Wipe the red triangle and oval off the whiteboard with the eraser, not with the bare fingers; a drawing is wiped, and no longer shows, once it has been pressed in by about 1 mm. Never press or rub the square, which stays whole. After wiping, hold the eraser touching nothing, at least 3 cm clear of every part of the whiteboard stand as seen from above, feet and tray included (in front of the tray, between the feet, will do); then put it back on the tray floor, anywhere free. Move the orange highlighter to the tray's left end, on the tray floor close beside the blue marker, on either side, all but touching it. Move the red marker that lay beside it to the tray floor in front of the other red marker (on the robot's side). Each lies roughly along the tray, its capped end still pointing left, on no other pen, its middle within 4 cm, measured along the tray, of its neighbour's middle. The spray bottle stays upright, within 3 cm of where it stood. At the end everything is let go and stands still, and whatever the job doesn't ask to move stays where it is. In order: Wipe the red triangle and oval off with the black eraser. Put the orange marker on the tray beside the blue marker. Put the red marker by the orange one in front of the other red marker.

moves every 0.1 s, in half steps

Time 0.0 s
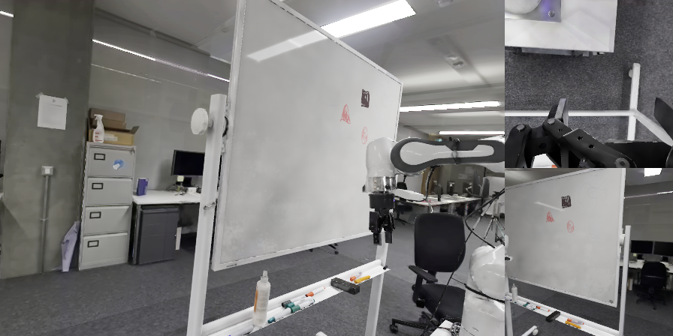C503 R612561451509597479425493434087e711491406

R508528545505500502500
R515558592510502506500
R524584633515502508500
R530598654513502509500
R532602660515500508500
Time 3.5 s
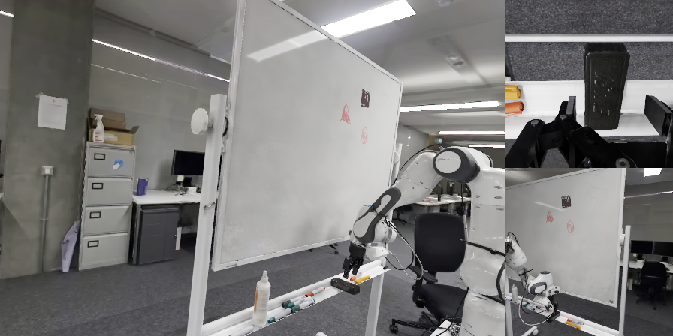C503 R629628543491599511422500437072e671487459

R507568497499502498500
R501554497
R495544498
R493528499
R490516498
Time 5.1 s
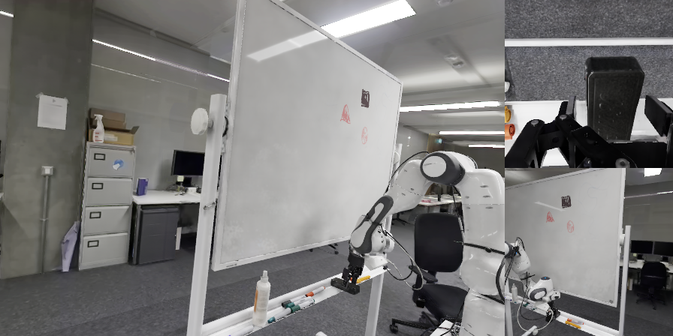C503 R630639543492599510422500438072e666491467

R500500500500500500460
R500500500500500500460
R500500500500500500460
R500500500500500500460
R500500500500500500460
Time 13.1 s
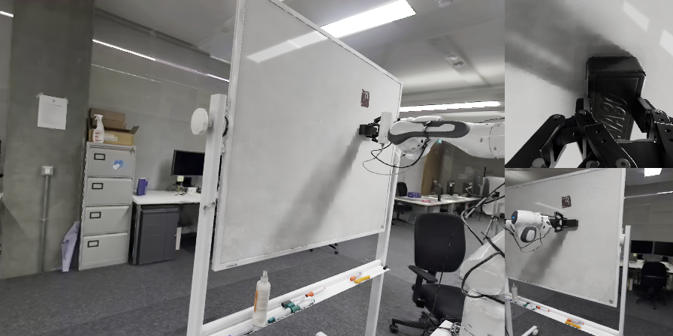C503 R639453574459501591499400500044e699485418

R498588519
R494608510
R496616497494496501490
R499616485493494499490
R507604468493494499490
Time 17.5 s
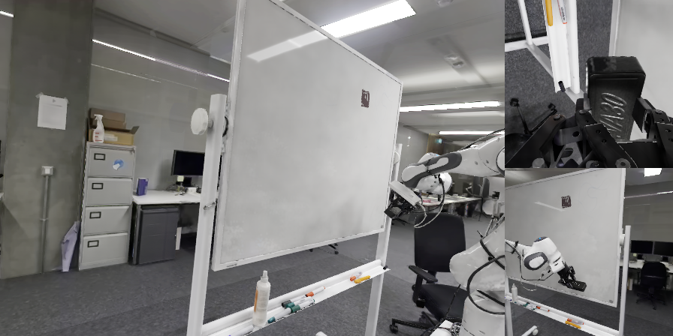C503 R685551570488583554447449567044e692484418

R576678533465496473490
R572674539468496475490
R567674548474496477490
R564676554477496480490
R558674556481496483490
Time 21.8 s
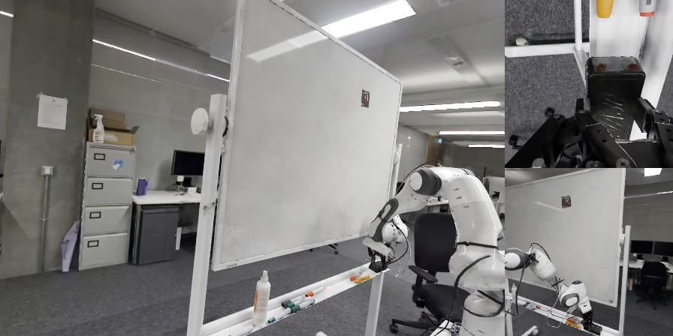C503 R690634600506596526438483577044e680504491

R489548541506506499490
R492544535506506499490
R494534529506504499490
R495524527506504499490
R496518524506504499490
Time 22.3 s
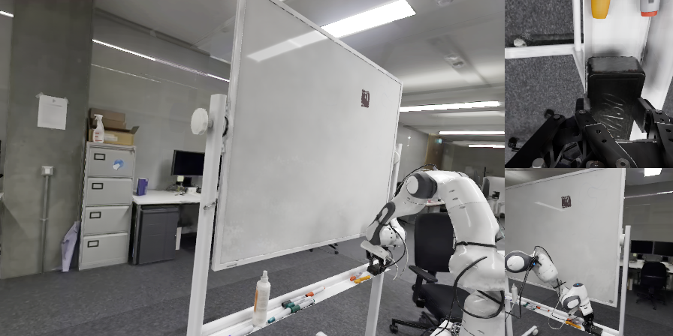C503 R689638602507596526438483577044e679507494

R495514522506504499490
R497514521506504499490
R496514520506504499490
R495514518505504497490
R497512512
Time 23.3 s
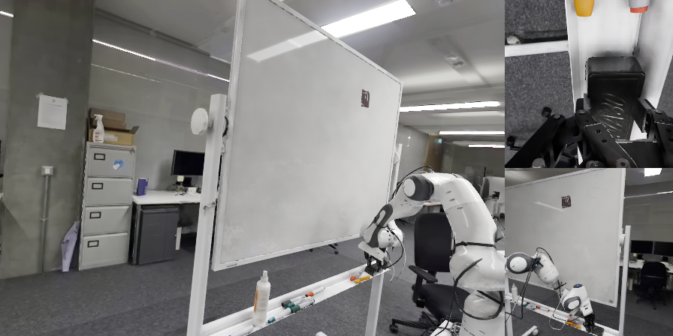C503 R688640605508595529440481578044e677510496

R505500497
R505500496
R503500496
hold
hold
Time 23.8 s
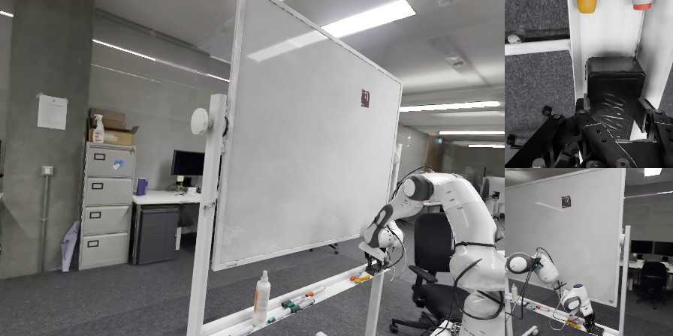C503 R689640605508595529440481578044e677510496

hold
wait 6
R499498498501500502514
R499498498501500502514
R499500498501500502514
R499498498501500502509
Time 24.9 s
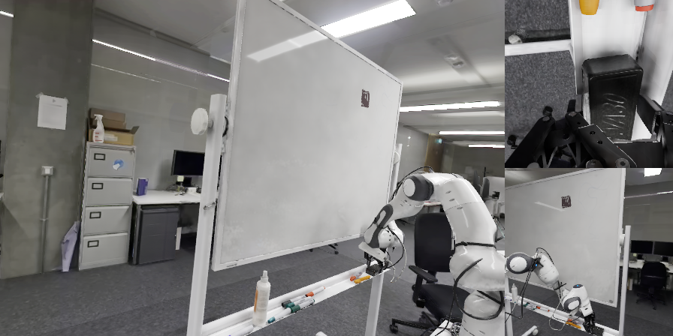C503 R689641605508595529440482578058e677510496

hold
R498496501
R498496501
R497496499
R497496499
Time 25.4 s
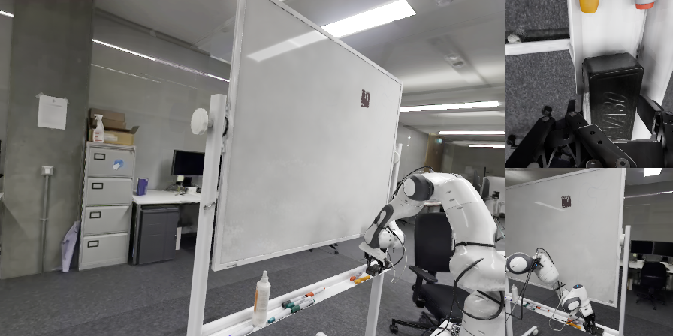C503 R689641605508595530440481578058e678510496

R497496499
R497496499
R497496499
hold
R495478489496498502500
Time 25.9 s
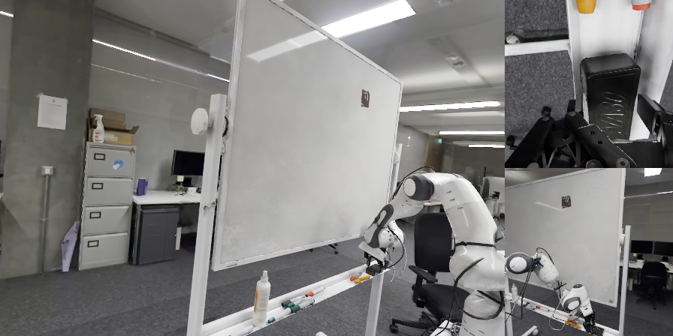C503 R689640605508595530440480578058e678509496

R492460479
R476454460486496509500
R461454441477494513500
R444464425469490519500
R435474416465488524500
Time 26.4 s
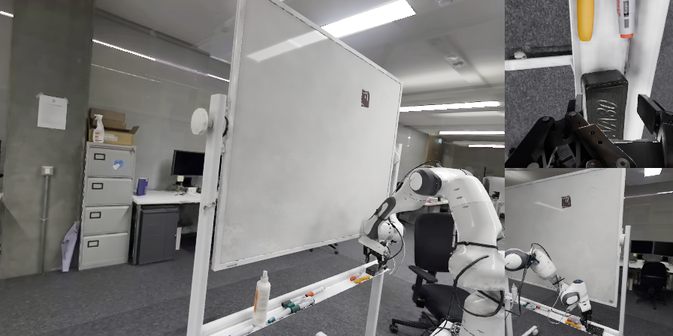C503 R682634599500598521440483578058e680504491

R431488411464488526500
R429498412464488526500
R436510422470492521500
R441518433478494515500
R463516456486496509500
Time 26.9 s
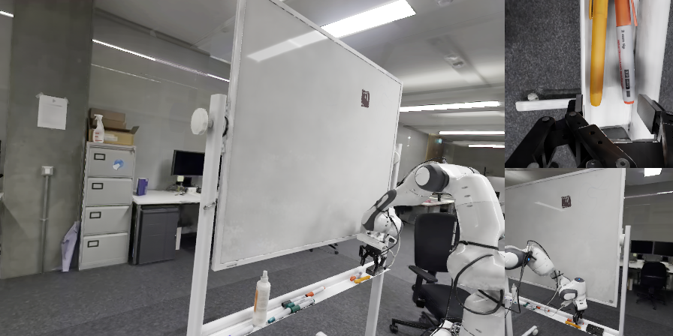C503 R669634585486599504438488577058e682500487

R480512472491496504500
R495504485494498501500
R503500492
R504498494
R504498494
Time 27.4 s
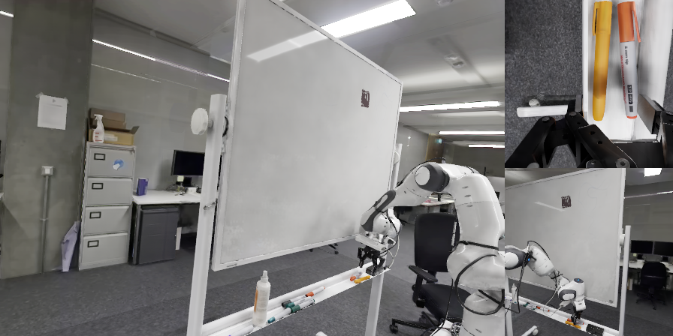C503 R667635583485599502437489577058e681500487

R503498496
R504498498
R504500503
R504500503
R502502504
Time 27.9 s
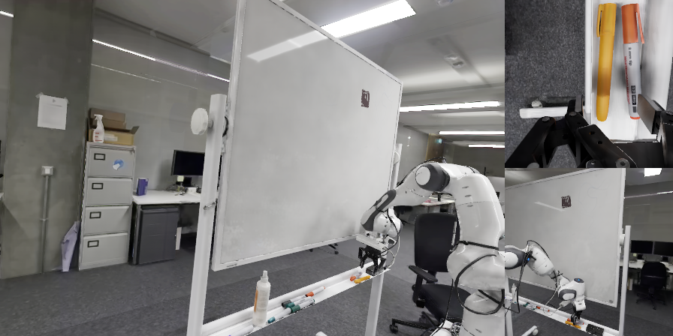C503 R668634582485599501437490577058e682500487

R498502505
R497502504
R495502504
R497502504
R497502504
hold
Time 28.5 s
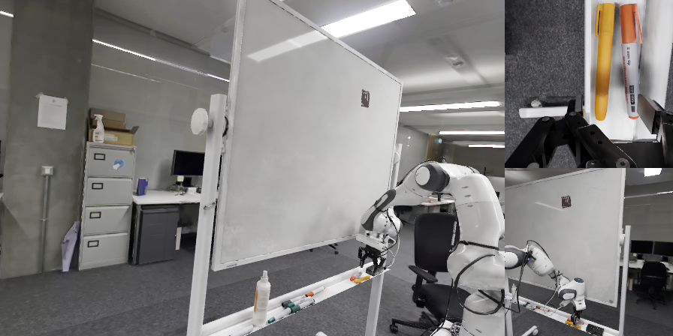C503 R668634582485599501437490577058e681500487

R501504502
R501504502
R501504502
R501504502
R501504502
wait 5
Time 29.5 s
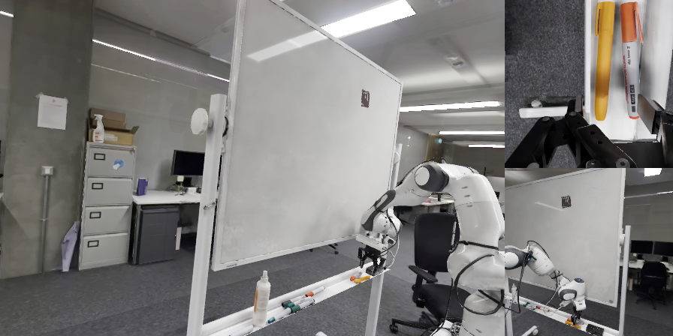C503 R668635583485599501437490577058e681500487

R498508501501500502465
R499516503501500502465
R499522503500500500468
R500526504500500500478
R500528504502500499488
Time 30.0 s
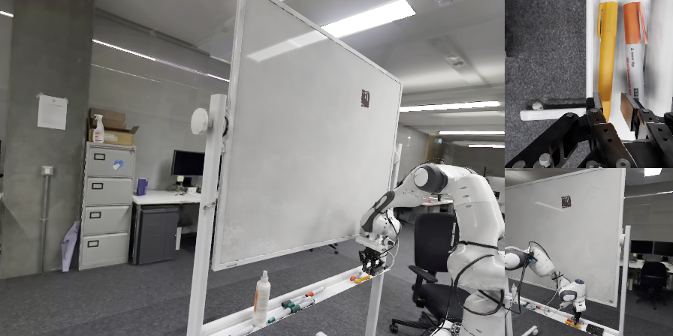C503 R668637582485599499437491577024e681502489

R501526506
R498522510
R494518514
R493514517
R492512515
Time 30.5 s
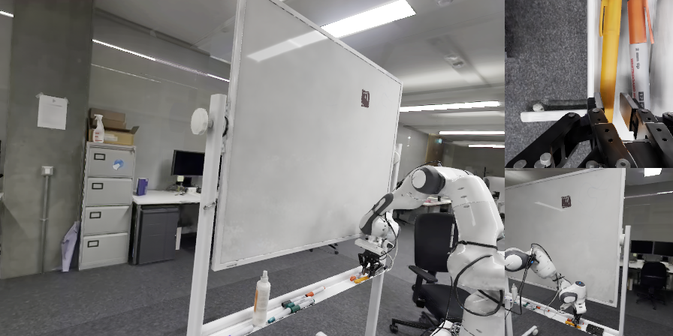C503 R667641582485599498437492577023e681503491

R494514514
R496514511
R498516510
R497520508
R497520508
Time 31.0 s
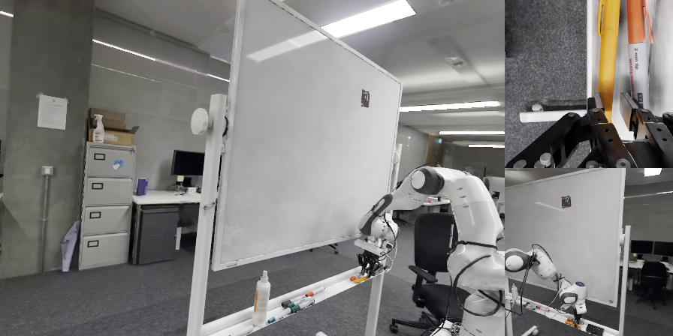C503 R667642583485599498437492577023e681504492

R497518508
R497518508
R497518508
R497516508
R497508508
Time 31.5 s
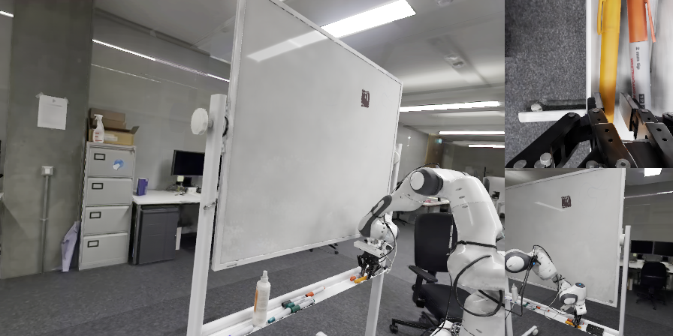C503 R667643583485599499437491577023e681505492

R498504505
hold
hold
hold
hold
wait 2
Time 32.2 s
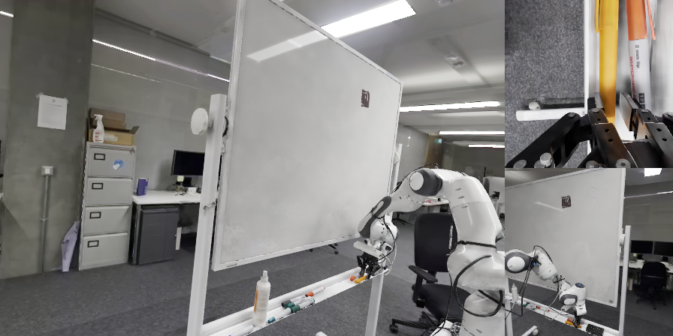C503 R667644584485599501437490577023e680506493

hold
hold
hold
hold
hold
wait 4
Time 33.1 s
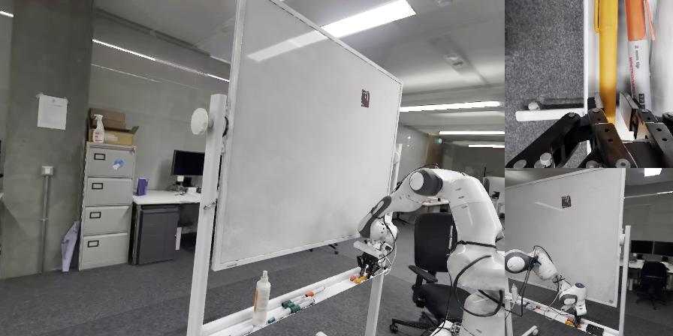C503 R667644584485599501437490577023e681506493

hold
hold
hold
R501498497500500500476
R501500497500500500476
R500500496500500500478
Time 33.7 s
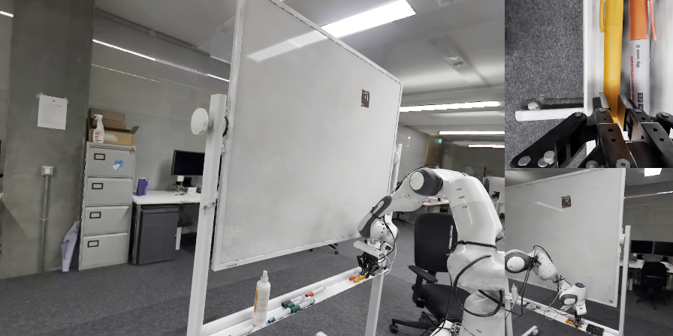C503 R667644584485599501437490577014e681505492

R500502496498500501486
R501502497500500500486
R499500498500500500486
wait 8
R498480492
R497458484
R482442458501500497490
R467432431502500495490
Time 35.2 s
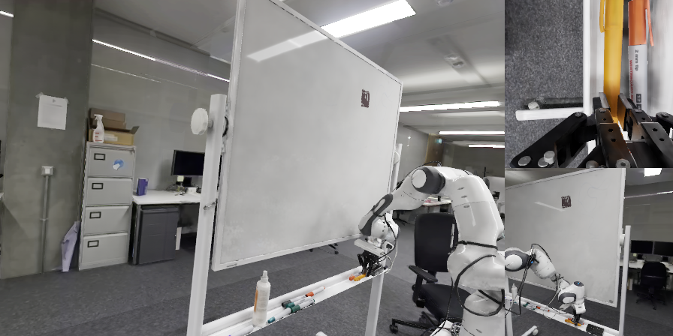C503 R666640582485599502437489577013e680502489

R442436397500502491490
R423442377501504488490
R405454362502504486490
R397464354502504486490
R387474352503504488490
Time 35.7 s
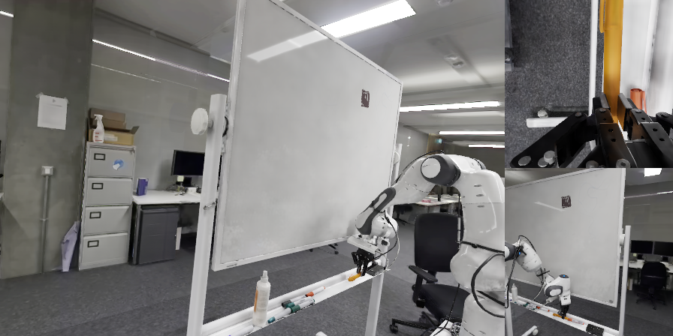C503 R648632560489599501436492576013e675492473

R382480355504504489490
R377482359504504489490
R373484364502506490490
R372484366503506492490
R371484369503506492490
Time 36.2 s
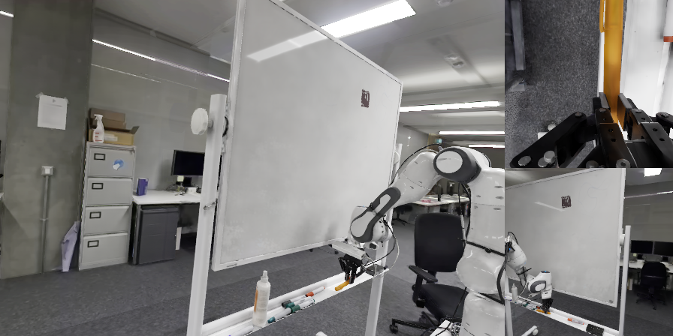C503 R622630532494600500435496576013e671487459

R373484370504504494490
R373484370504504494490
R376484366504502494490
R377484364505502496490
R380484360
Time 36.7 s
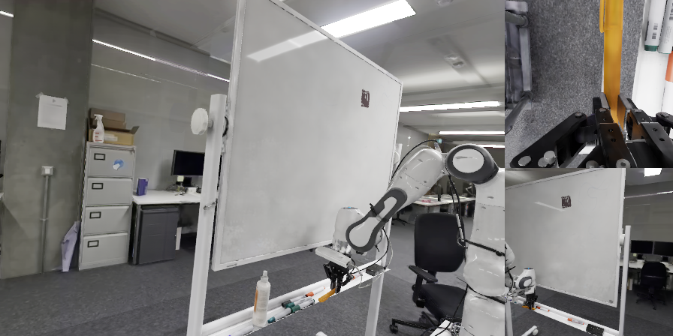C503 R597629505496600501434496575013e667486450

R382484359503502496490
R382484359502500495490
R378482361
R371482365502500495490
R361486367
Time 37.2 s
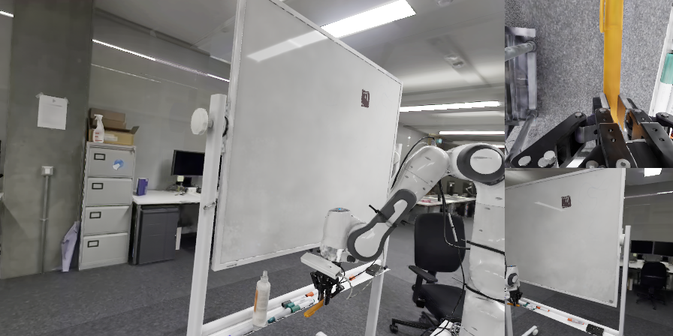C503 R577626475496600503432495573013e663486445

R353492373503502496490
R345498377503502496490
R336504384503502496490
R329506389505502497490
R325512409507504497490
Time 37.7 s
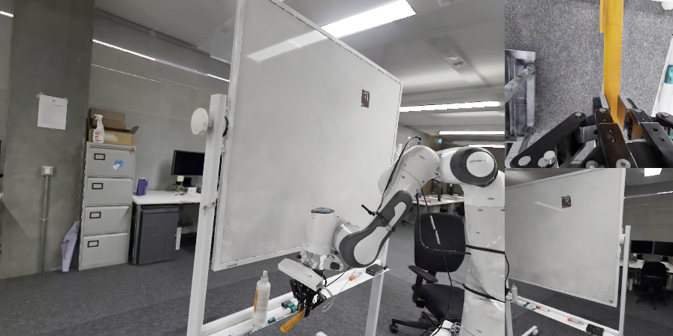C503 R552623450494600505430492571013e651491445

R322518426510506497490
R328524461513508498490
R333532489515510499490
R351540527517512498490
R365544551518514500490
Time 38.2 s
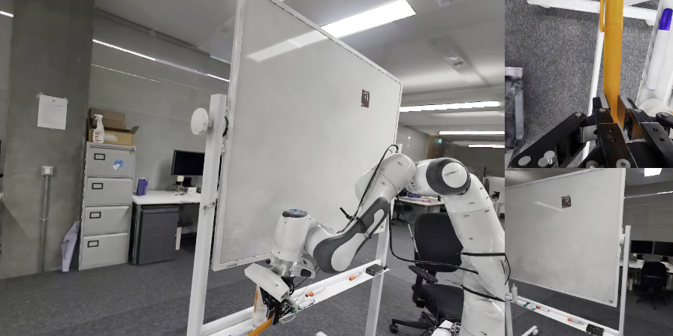C503 R526624441492599511430487570013e634502446

R384544573520516499490e409590486
R399544586520516499490e418584482
R414540593520516499490
R422538591519516498490
R441530566514514498490
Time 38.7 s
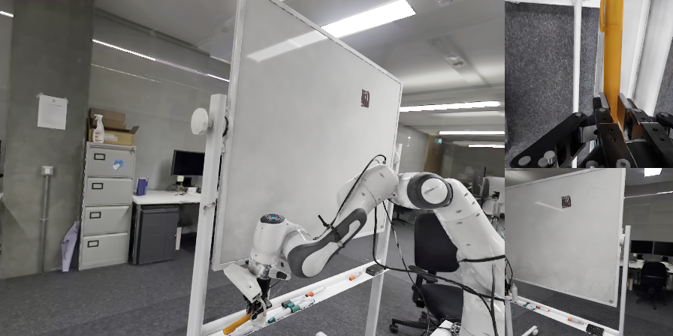C503 R513630453492598518435481573013e624512445

R457522545512510497490
R472516525510508497490
R481510516510506497490
R486506513510504497490
R487506515510506497490
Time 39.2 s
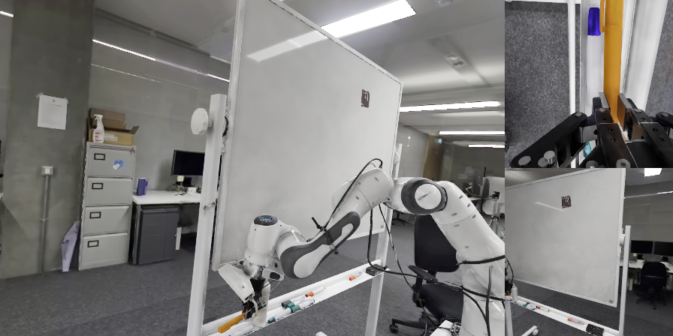C503 R509632457493598521437479574013e621516446

R488506512508504498490
R489506510504504500490
R492504506
R495502504
hold
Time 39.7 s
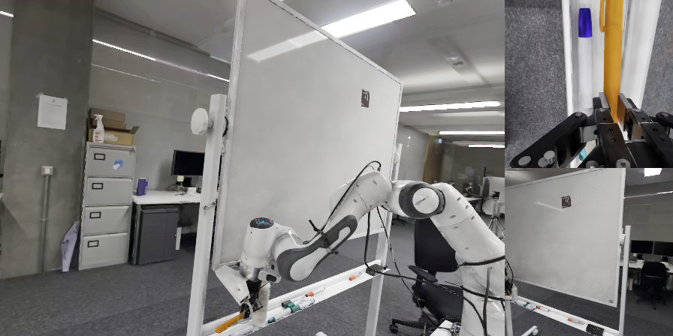C503 R508633459494597524438478575013e619518445

hold
R504496498
R504498498
R504498498
R504498498
R504498498
R504498498
R504498498
R504498498
R504498498
R504498498
R504498498
R504498498
R504498498
R504506500499494498490
R504514500496490497490
R504520500496490497490
R501524502496492497490
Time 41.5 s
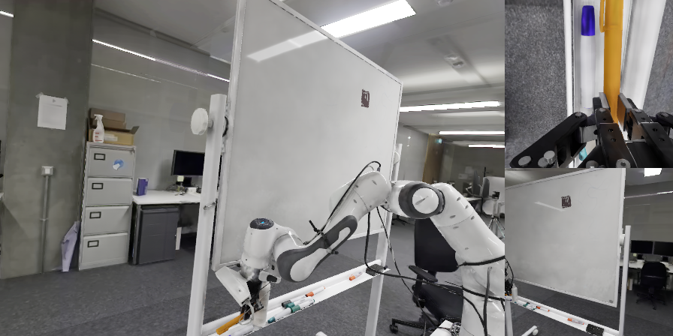C503 R508634459494597524436478574013e619519445

R499526503497494499490
R494528501e489514490
R492530502e487516486
R489530501
R487526500
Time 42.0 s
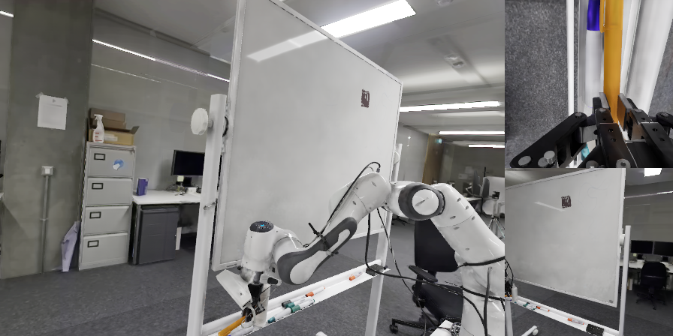C503 R510636459496597523436479574013e619519444

R486520498
R484516499
R485514501
R485514501
R485514501
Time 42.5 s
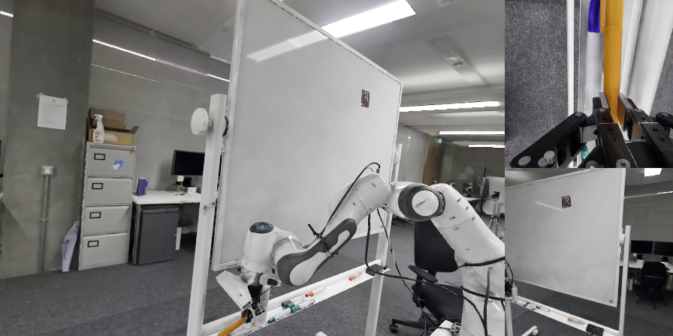C503 R509637459495597523435479573013e618519444

R487514500
R490510498
R493506499
R493500499
R494498501
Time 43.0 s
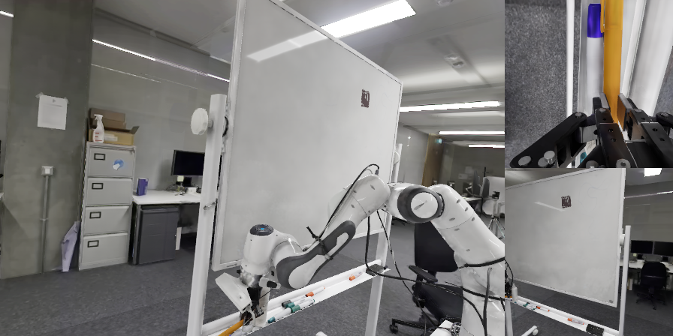C503 R508639459494597522434479573013e618520443

R494498501
hold
hold
hold
hold
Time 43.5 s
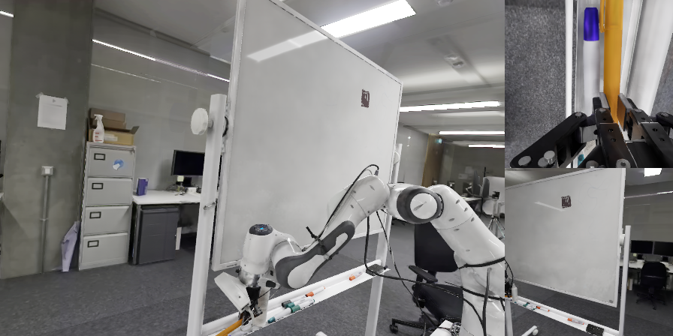C503 R507639459494597522435479573013e617521443

hold
R504498500499500498514
R504498500499500498508
R504498500499500498508
R503498501
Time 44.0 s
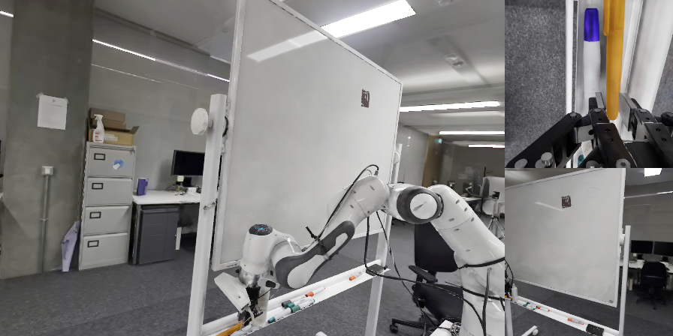C503 R507639459494597522434479573021e617521443

R504498500
hold
hold
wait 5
R502484495
R503468488
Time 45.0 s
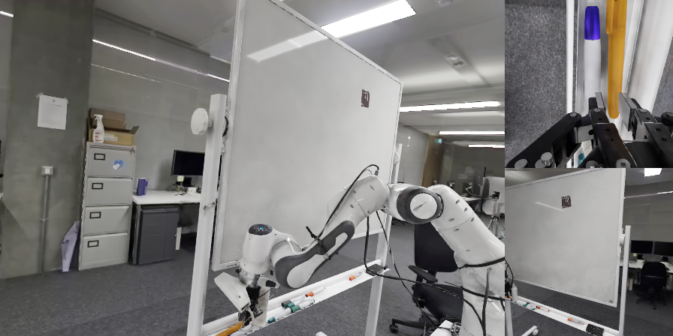C503 R508638459494597522434480573021e618521443

R509456473498502501500
R515450462496504502500
R525450446495506503500
R536454436493510503500e536446465
R538468451496508502500e531454467
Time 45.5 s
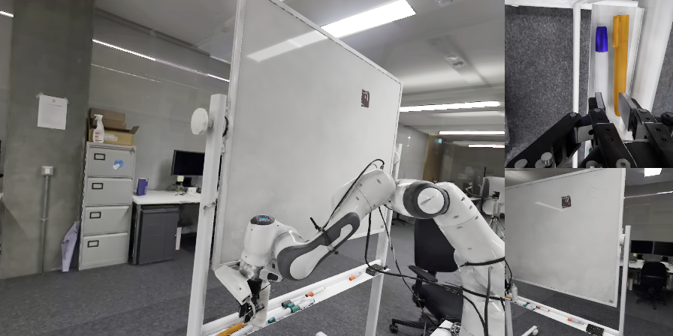C503 R507631452493598518435482574021e620517442

R533480471501508502500
R527490491504506503500
R522498505504506503500
R518500509504506503500
R512500507502506504500
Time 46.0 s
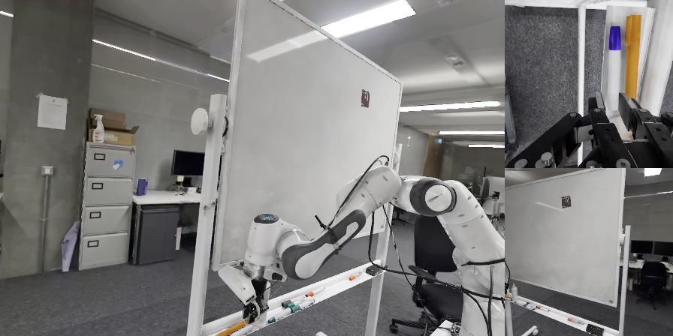C503 R511629448494598518436483575021e622514439

R508498503502504504500
R504496498
R500496496
R498498496
hold
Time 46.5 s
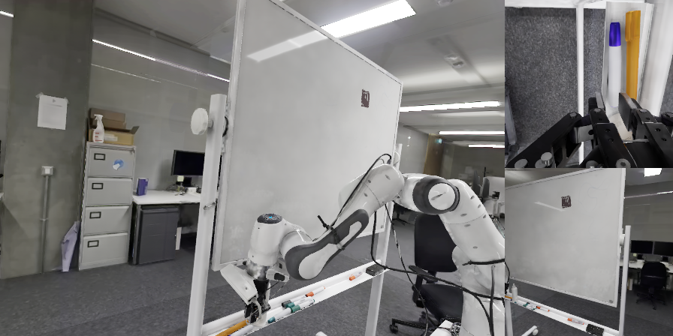C503 R512628448493598519438481576021e623512438

hold
R496502502
R498502501
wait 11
R487516504500498500540
R476532509501494502540
R462544514501492502540
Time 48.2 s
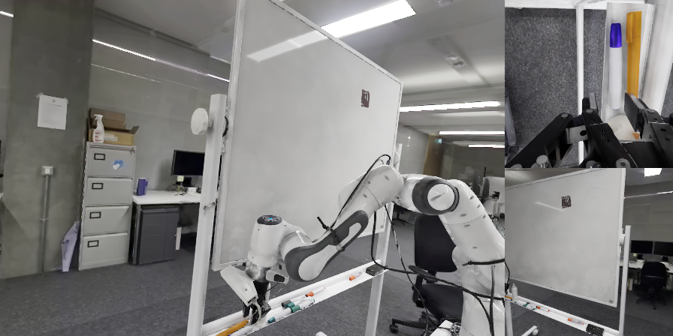C503 R511630448493598518437481576038e622513439

R454552520502490504532
R451554523502488504523
R451552523504488503513
R459548522504490503500e468550493
R467544518503492501500e472546489
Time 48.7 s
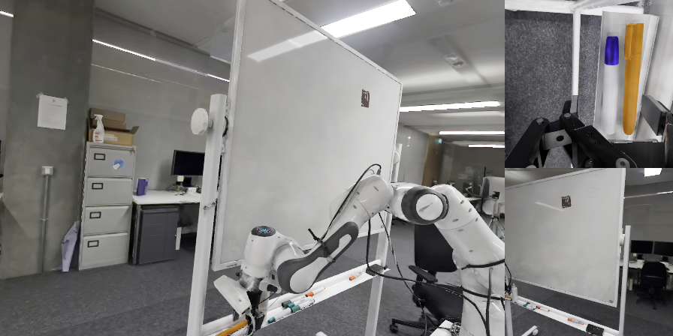C503 R506640451490598518434480573066e617521440

R475538512
R479534503
R482530500
R484528499
R485518501
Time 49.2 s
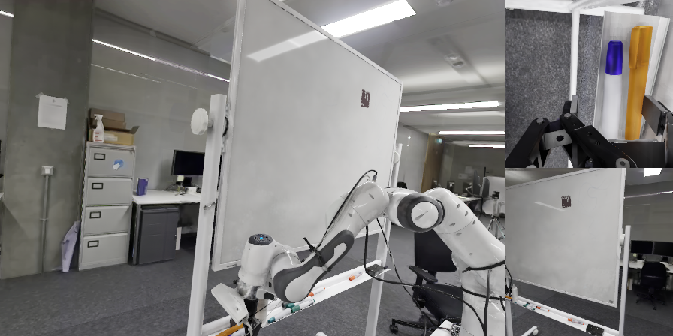C503 R505646452490598518433480572066e615525439

R487510502
R490504498
R495502494
R497500490
R500500487
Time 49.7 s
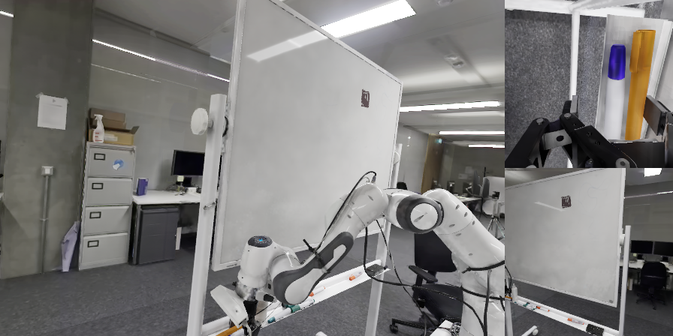C503 R505647451490598518433480572066e614526438

R505500487
R509500487e503492474
R509500491e504492476
R508500494
R507480497
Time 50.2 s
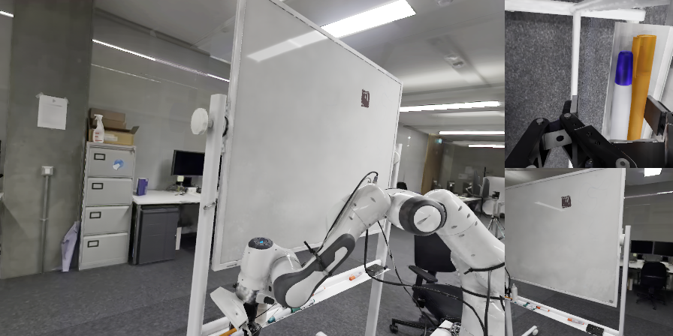C503 R505647449490598518433480572066e614526436

R507462501
R514438502
R522420500
R538404495
R553394490
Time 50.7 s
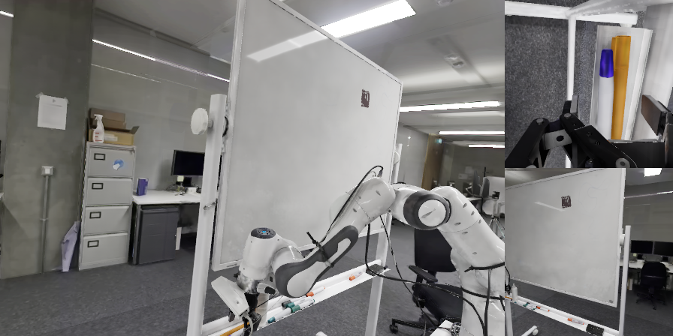C503 R504637449487597518434478572066e617521436

R553420490501500493500
R549448492501500493500
R539476494501500493500
R532492498501500493500
R527496500501500493500
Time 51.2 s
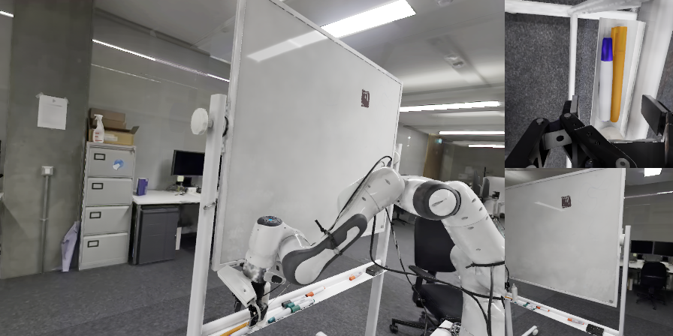C503 R507630448488597518434478571066e621514435

R522494500
R518492500
R513490498
R506492499
R504496500
